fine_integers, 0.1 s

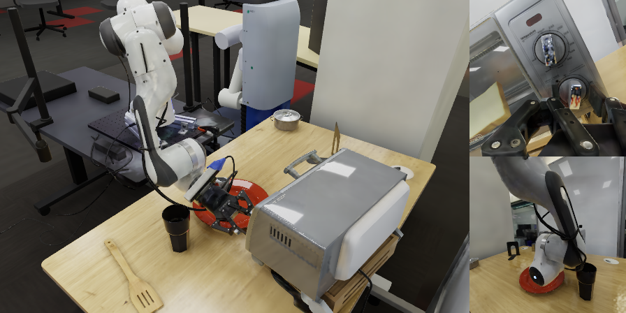R 690 -323 115, 98 -16 -8, -18 -86 -49, 42. Camera 1080 -918 808, -50 67 -55, 80 59 -1
68983,-32296,11538,-20322,7047,-19489,4204

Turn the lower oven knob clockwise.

66379,-31901,11970,-20366,7024,-19518,4482
